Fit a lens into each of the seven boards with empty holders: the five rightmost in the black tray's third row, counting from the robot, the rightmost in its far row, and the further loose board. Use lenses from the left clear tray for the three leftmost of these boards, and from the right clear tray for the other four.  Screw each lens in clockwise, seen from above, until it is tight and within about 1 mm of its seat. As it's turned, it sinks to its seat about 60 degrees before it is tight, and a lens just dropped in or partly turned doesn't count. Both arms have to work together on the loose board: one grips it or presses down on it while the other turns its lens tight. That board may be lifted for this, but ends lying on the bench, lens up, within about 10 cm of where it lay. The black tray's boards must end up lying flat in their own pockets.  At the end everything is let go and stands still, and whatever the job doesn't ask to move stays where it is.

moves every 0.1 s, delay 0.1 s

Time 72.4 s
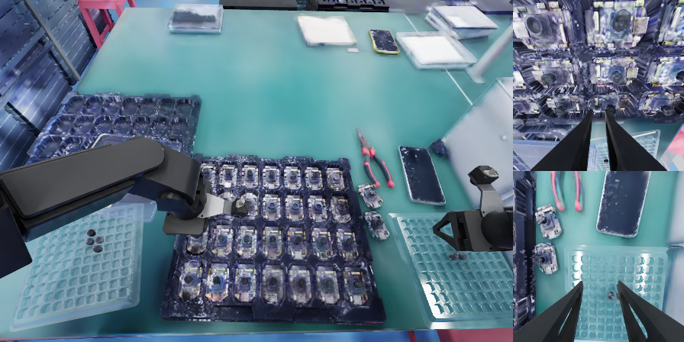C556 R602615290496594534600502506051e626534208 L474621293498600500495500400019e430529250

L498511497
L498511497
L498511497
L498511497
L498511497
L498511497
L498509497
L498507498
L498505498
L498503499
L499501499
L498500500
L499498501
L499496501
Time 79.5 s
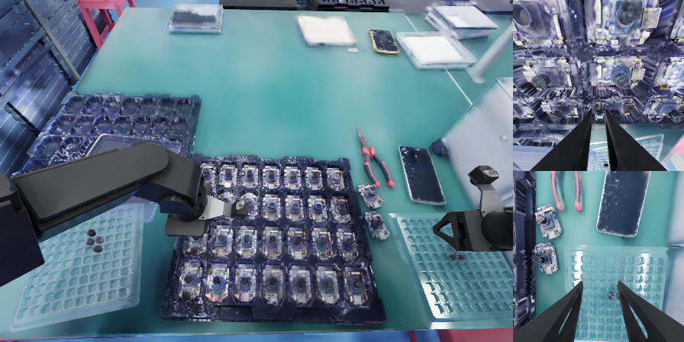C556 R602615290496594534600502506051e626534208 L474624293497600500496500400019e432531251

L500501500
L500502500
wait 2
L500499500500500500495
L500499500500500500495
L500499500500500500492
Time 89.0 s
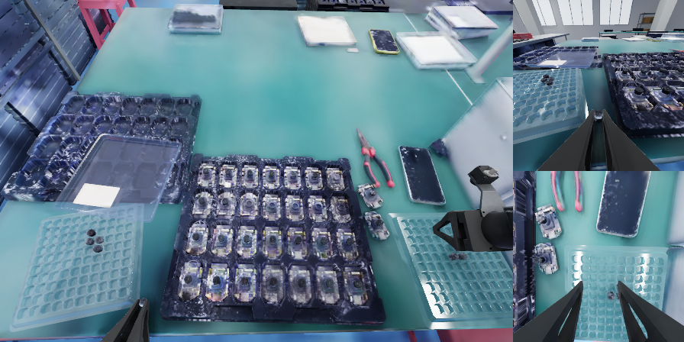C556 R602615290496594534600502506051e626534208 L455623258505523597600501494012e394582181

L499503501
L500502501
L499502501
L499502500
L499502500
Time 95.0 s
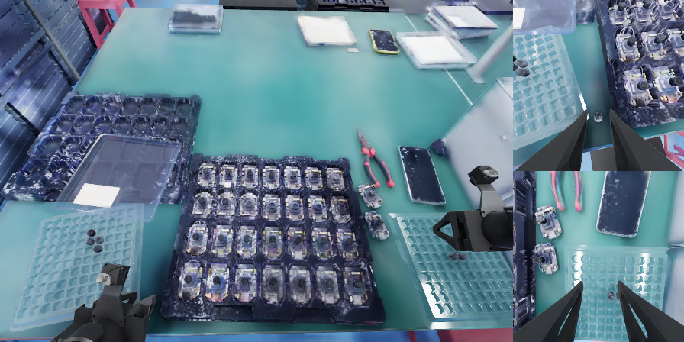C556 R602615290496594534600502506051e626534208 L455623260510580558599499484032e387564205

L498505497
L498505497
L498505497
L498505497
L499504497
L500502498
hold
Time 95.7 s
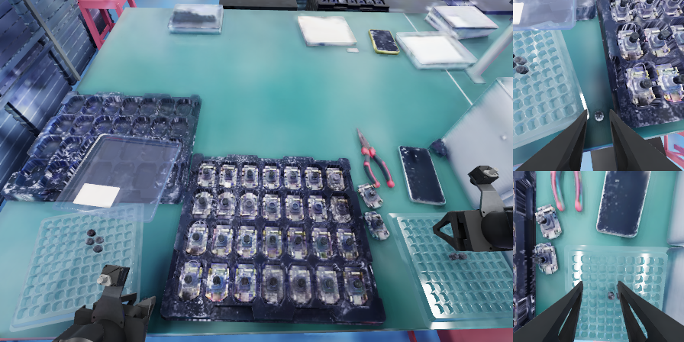C556 R602615290496594534600502506051e626534208 L455624259510581558599499484032e387564205

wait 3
L500501500
hold
hold
L500500500500500500495
L500500500500500500495
L501500500500500500490
L500500500500500500490
L500500500500500500490
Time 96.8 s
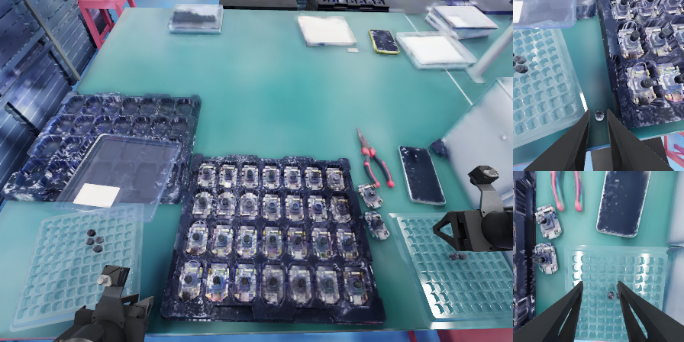C556 R602615290496594534600502506051e626534208 L455624259509581557599500484022e387564205

L500500500500500500490
L501500500500500500492
L500500500500500500493
L500500500500500500495
L499500500500500500495
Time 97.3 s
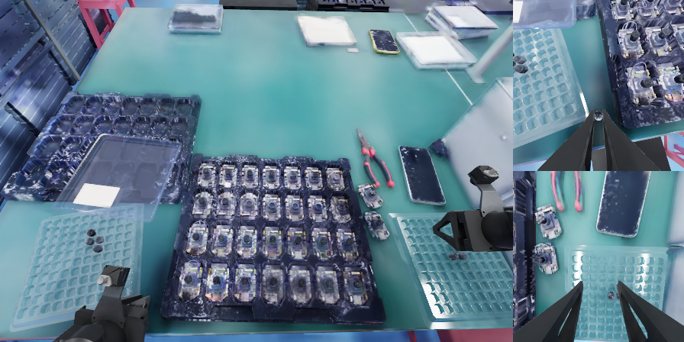C556 R602615290496594534600502506051e626534208 L455624259509581557599500484012e387564205

L500500500500500500505
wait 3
R500498500 L500499501
R500496500 L500497502
R500494500 L499495503
R501492500 L500493504
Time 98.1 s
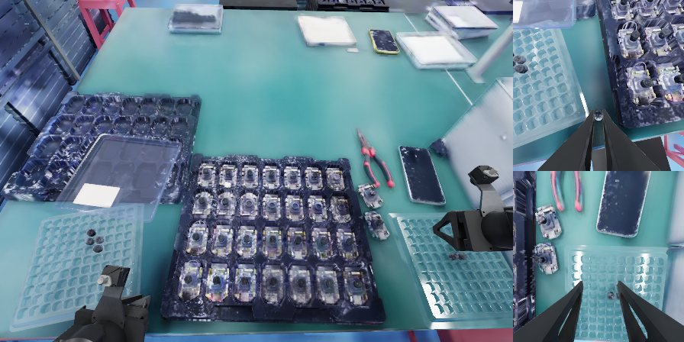C556 R602615290496594534600502506051e626534208 L455624259510581557599500484012e387564205

R514496493501501499500 L501492503
R528500486500502498500 L501491504
R538504479499503498500 L501490505
R525512483499502498500 L501485507
R513516490 L501481509
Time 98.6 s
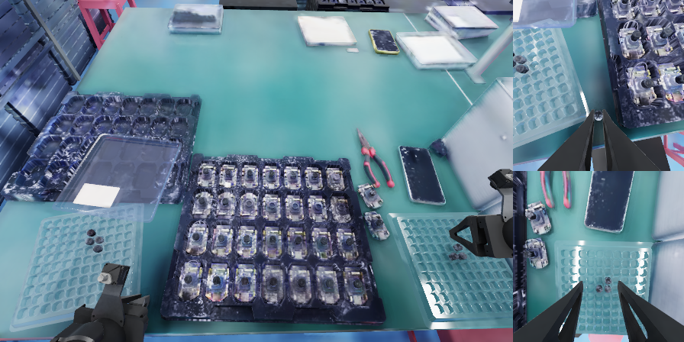C556 R609614287498594535600500505051e628532205 L455623259509582556599500485012e387563206

R503515496 L510475513
R502513497 L519473515502502500500
R498513497 L530472519503504499500
R495511497 L540473519503505497500
R495510497 L539474520502505498500
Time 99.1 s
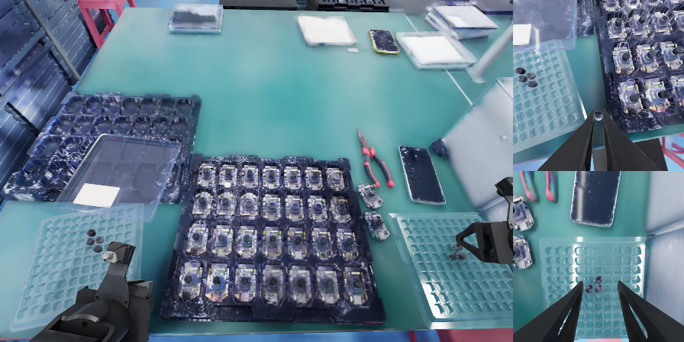C556 R613617286500593536600499503051e629532204 L459616265508583556599501484012e390560213

R497509497 L523482514502503499500
R497509497 L522489518503502500500
R496508497 L526497519501502500500
R496508496 L534497524502503500500
R497506497 L527493519502503499500
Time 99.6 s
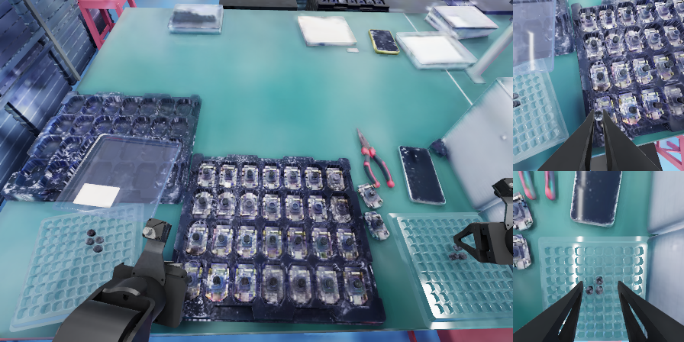C556 R612618286499594535600499503051e628533204 L472611272512582556598499479012e400560222

R499503498 L522496517
L524497520501501501500
L533496525502503501500
L528494517501503500500
L522496517501501500500
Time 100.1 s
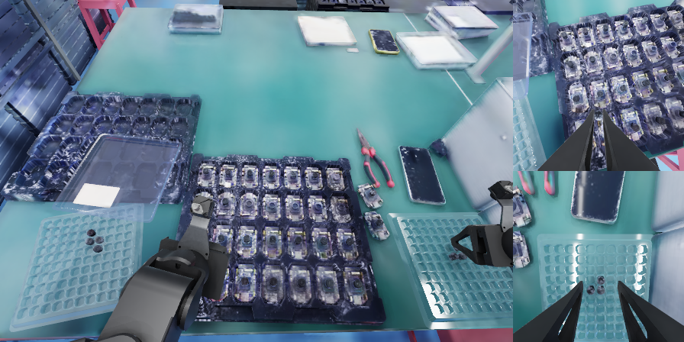C556 R612619285499594534600499504051e628533204 L486611280515581556597499475012e412560230

L524497520501502500500
L531496525501502500500
L527492518
L523493518501501500500
L525495521501502500500
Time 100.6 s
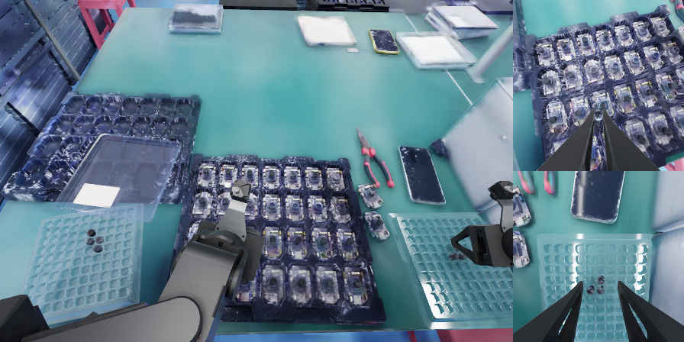C556 R612619285499594534600499504051e628533204 L498611286517582554596499471012e423560236

L530494528
L526491519502501500500
L524492518502502500500
L525494522
L527496527501500500500
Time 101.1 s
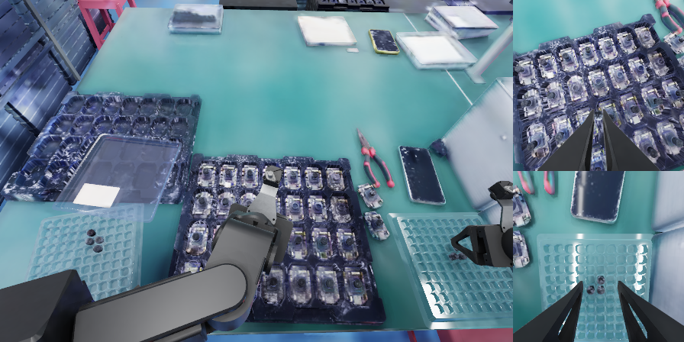C556 R612619285499594534600499504051e628533204 L510612294519582554594500467012e434558240

L526492518
L522492518501501500500
L520494520
L518493523502500501500
L518491514
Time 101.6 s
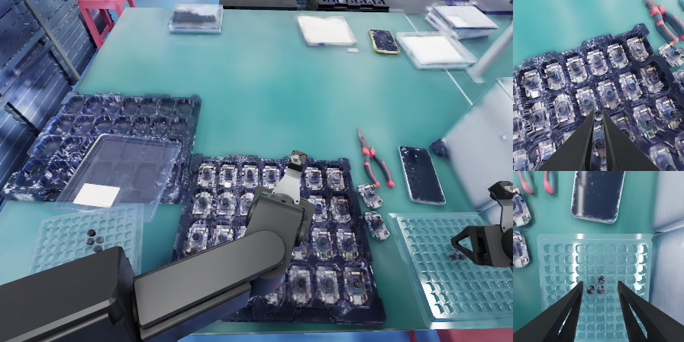C556 R612619285499594534600499504051e628533204 L521612302520582553593500465012e446556243

L513496511
L508501512
L508502511500500499500
L510500508
L507499507
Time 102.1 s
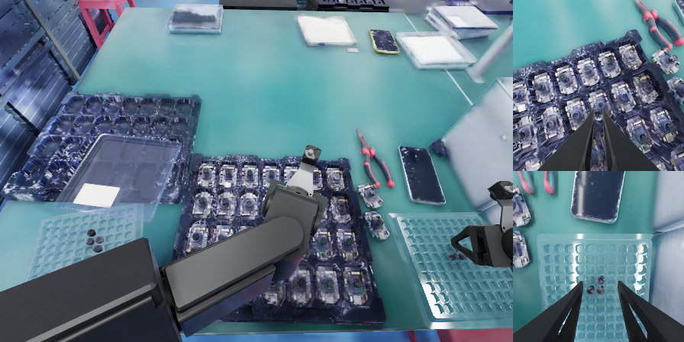C556 R612619285499594534600499504051e628533204 L526614305521582553593500463012e453555243

L504500506
L503501504
L503501502
L503500502
L505501500
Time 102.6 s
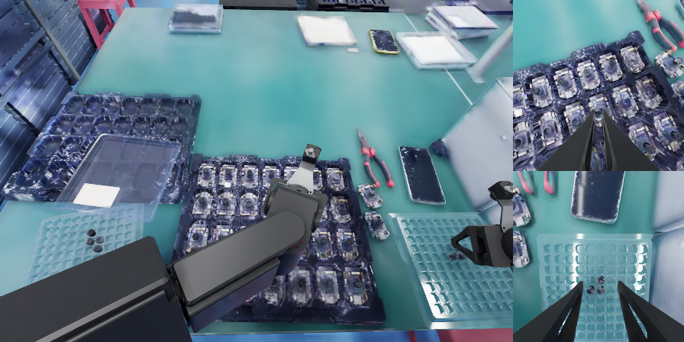C556 R612619285499594534600499504051e628533204 L526616307521582554593501463012e455555243

L504501500
L504500499
L504498499
L504498499
L504498499
L504498499
L504498499
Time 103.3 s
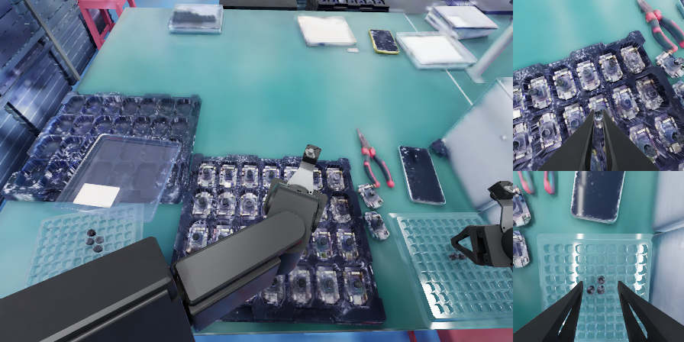C556 R612619285499594534600499504051e628533204 L527616308521582554593500463012e456555243

L502499499
hold
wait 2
R500502500500500501495 L500502498
R500504500499500501495 L498503496
R502506501499501500490 L498505496
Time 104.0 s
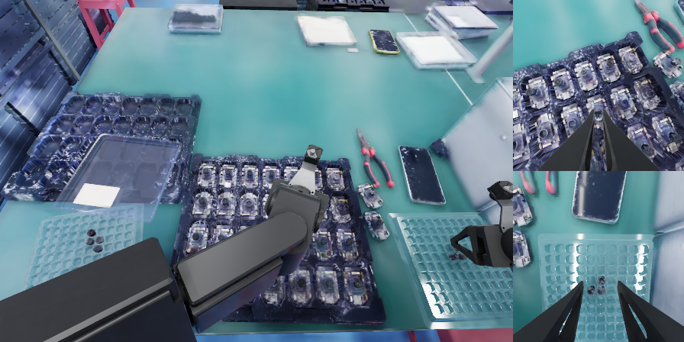C556 R612619285499594535600500504048e628534204 L528616307522582554593500463012e456555243

R502506501500501500490 L500504498
R502506500500501500492 L500504499
R503507499 L498504501
R502507500 L497506501
R501506500 L496507502
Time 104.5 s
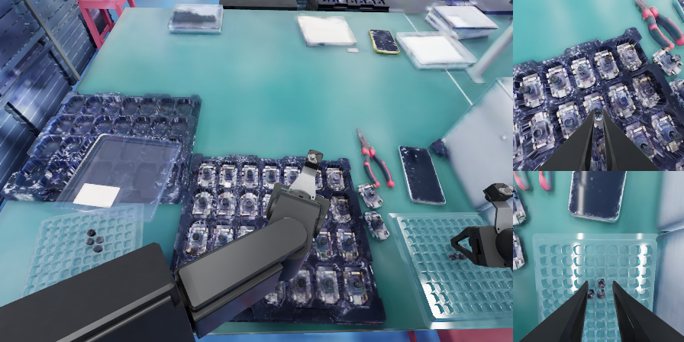C556 R612622286499594534600500503036e627535205 L528618306523581554593499462012e456556242

R502506500 L496507501
R503506500 L498507500
R503504500 L499504500
R502502500 L499503500
L498503500
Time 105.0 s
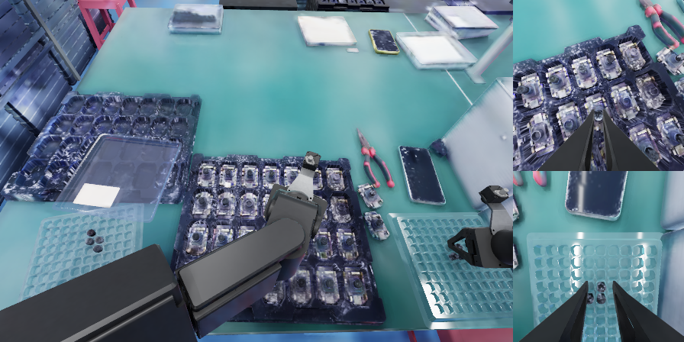C556 R612624286499594534600500503036e627536206 L528619306522581554593499463012e457557242

L498503500
L498503500
L498503500
L498503500
L498503500
L498503500
L498502500
R500500500500500500495 L496502501500504501500
R500500500500500500495 L495502502500508501500
R500500500500500500490 L494501504500514501500
R500500500500500500490 L494502505501518501500
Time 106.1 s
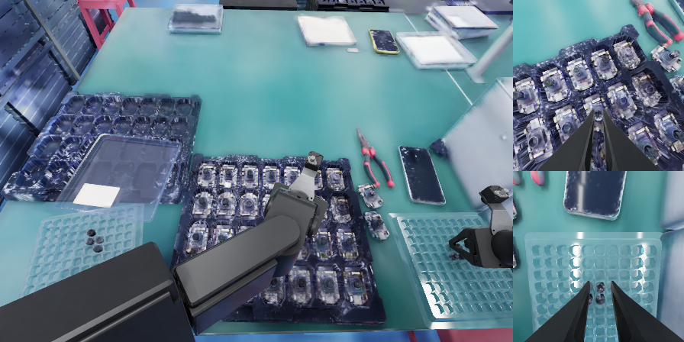C556 R612624286499594534600500503029e626536206 L529619307528581552589498454012e455556242

R500500500500500500490 L494502506501518501500
R500500500500500500490 L494503506501517502500
R500500500500500500491 L494503506501517502500
R500500500500500500493 L494504505501517502500
R500500500500500500494 L494504501500517502500
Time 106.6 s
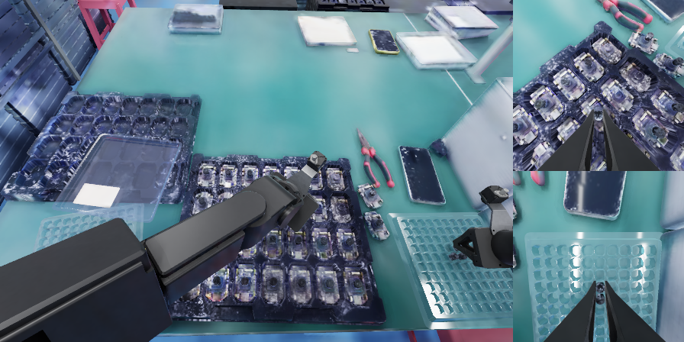C556 R612624286499594534600500503012e626536206 L529619307544581540568499427012e451551245

R500500500500500500495 L495503498500517503500
R500500500500500500495 L495503499501510503500
R500500500500500500505 L495502501501503502500
L497502501
L496502502
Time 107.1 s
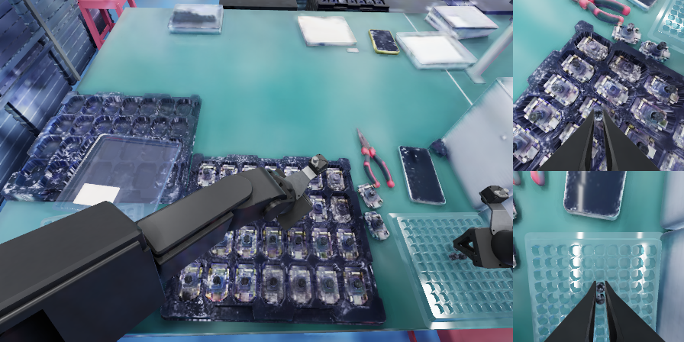C556 R612624286499594534600500503012e626536206 L529620306551581531553498415012e451547247

L496502502
L497502502
L497502501
L497502501
L497502501
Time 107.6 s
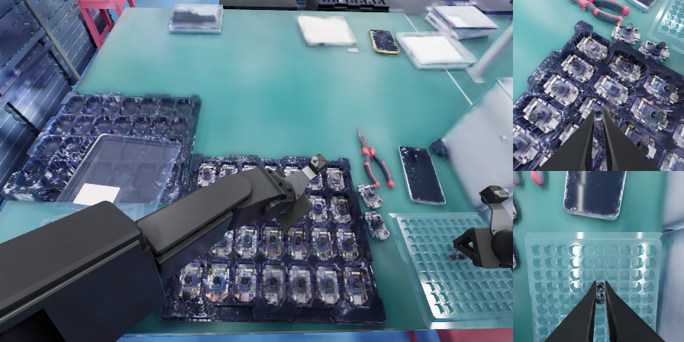C556 R612624286499594534600500503012e626536206 L529620306551581530553498415012e451547247

L497502501
L497502501
R501498501 L499496503501500502535
R501497502 L501491505501500502535
R502496502 L502488505501500501525
R502494503 L504488504501501500506
R504491505 L504486504
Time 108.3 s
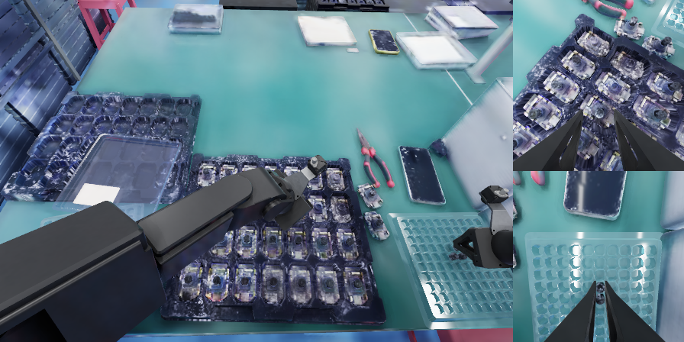C556 R612624286499594534600500503012e626536206 L528621306548582530554499416046e451547247

R505489506 L504485505
R507486507 L504484504
R508484507 L503483504
R502478508501497500500 L505480503
R494474509502494500500 L506477503502501498500
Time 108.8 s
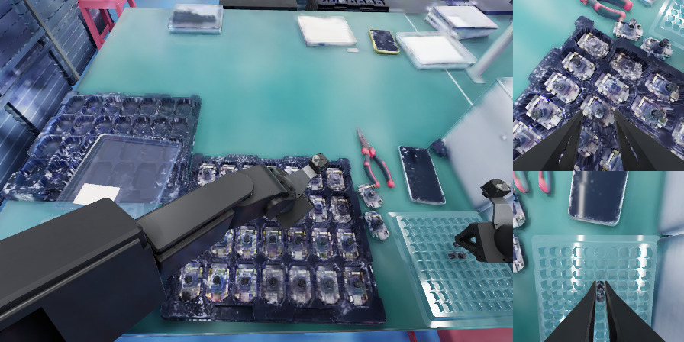C556 R612621288497594533600501505012e626535207 L529619306548583529554499416046e450546247

R485472510502491499500 L494474503502498499506
R477471508501487499500 L484473501502495499506
R482477506502490500500 L485477500503497498500
R481486507502490500500 L481483496502496498500
R478494506501487500500 L475488492502492499500
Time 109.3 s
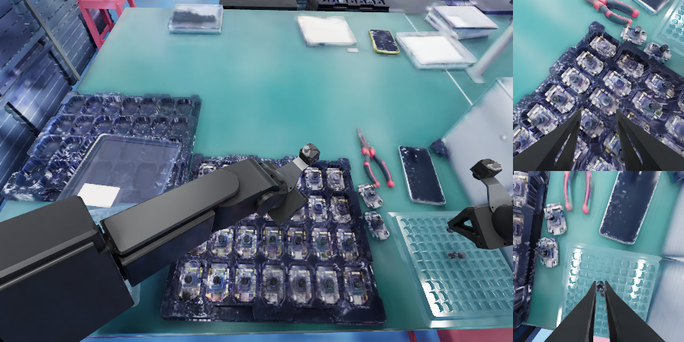C556 R603612292492594533598500522012e626532209 L522613307545583534561500420051e441546247

R477495508501488500500 L477489489501494498500
R473496511501489500500 L472496487500493499500
R474497510500488500500 L471494489501491499500
R476497510500488500500 L470491487501492498500
R477496511501489500500 L467492487501491498500
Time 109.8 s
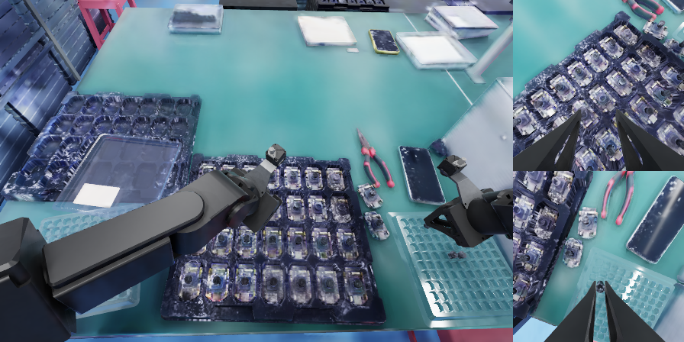C556 R590611294485594530590500543012e623532214 L507611303538582542574500433051e427549243

R476496510501489500500 L467493488502491499500
R476497510501488500500 L469493488501491499500
R475497511501488500500 L470492488501491499500
R476497511501489500500 L468491489501491499500
R476497511501489500500 L467492489501491499500
